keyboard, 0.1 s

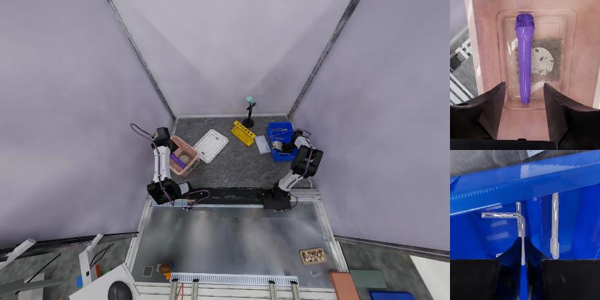R 439 906 483, -22 95 23, 11 -21 97, 5. L -405 756 417, -44 82 36, 64 1 77, 50. Camera 955, -3 87 49, 100 4 0

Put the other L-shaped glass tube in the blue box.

R> z13 L> d7 r1 w4 i1 e1 z28
